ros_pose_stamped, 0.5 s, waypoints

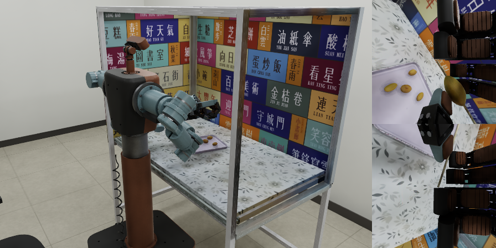R 448 -83 227, 10 -21 -97, -88 44 -18, 4, tips -66 -82 97, -68 -96 101, -43 -100 95, -14 -81 62, 5 -92 52. L 495 60 202, 55 -1 -84, 81 -22 54, 14, tips -69 84 98, -71 111 106, -45 114 102, -12 83 62, 8 92 53. Camera -723 -1440 851, 56 76 -34, 81 -59 0
right_pose: {position: {x: 0.4477, y: -0.0830, z: 0.2273}, orientation: {x: 0.514, y: -0.850, z: 0.115, w: 0.011}}
right_gripper: {position: 0.0040}
right_thumb: {thumb_x: -0.0660, thumb_y: -0.0820, thumb_z: 0.0966}
right_index: {index_x: -0.0676, index_y: -0.0956, index_z: 0.1010}
right_middle: {middle_x: -0.0434, middle_y: -0.1002, middle_z: 0.0950}
right_ring: {ring_x: -0.0141, ring_y: -0.0815, ring_z: 0.0619}
right_little: {little_x: 0.0055, little_y: -0.0917, little_z: 0.0523}
left_pose: {position: {x: 0.4954, y: 0.0603, z: 0.2023}, orientation: {x: 0.750, y: 0.597, z: 0.221, w: 0.182}}
left_gripper: {position: 0.0139}
left_thumb: {thumb_x: -0.0693, thumb_y: 0.0840, thumb_z: 0.0975}
left_index: {index_x: -0.0705, index_y: 0.1110, index_z: 0.1061}
left_middle: {middle_x: -0.0452, middle_y: 0.1139, middle_z: 0.1017}
left_ring: {ring_x: -0.0121, ring_y: 0.0826, ring_z: 0.0616}
left_little: {little_x: 0.0083, little_y: 0.0916, little_z: 0.0526}

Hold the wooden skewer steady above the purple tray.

right_pose: {position: {x: 0.4476, y: -0.0828, z: 0.2273}, orientation: {x: 0.516, y: -0.849, z: 0.115, w: 0.010}}
right_gripper: {position: 0.0014}
right_thumb: {thumb_x: -0.0671, thumb_y: -0.0820, thumb_z: 0.0971}
right_index: {index_x: -0.0678, index_y: -0.0963, index_z: 0.1017}
right_middle: {middle_x: -0.0435, middle_y: -0.1006, middle_z: 0.0954}
right_ring: {ring_x: -0.0141, ring_y: -0.0814, ring_z: 0.0617}
right_little: {little_x: 0.0055, little_y: -0.0919, little_z: 0.0528}
left_pose: {position: {x: 0.4939, y: 0.0555, z: 0.2034}, orientation: {x: 0.751, y: 0.597, z: 0.215, w: 0.185}}
left_gripper: {position: 0.0092}
left_thumb: {thumb_x: -0.0692, thumb_y: 0.0834, thumb_z: 0.0981}
left_index: {index_x: -0.0710, index_y: 0.1123, index_z: 0.1068}
left_middle: {middle_x: -0.0452, middle_y: 0.1140, middle_z: 0.1017}
left_ring: {ring_x: -0.0121, ring_y: 0.0823, ring_z: 0.0610}
left_little: {little_x: 0.0083, little_y: 0.0917, little_z: 0.0529}
